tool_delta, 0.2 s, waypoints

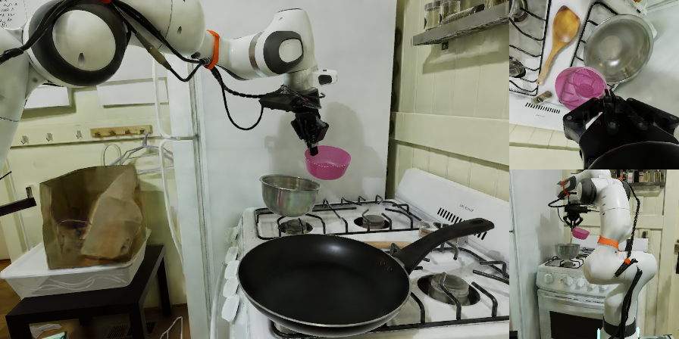R 153 132 829, 19 96 19, -48 -8 87, 4. Camera 336, -1 21 98, 100 4 0

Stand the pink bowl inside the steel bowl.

R517518488505505496496
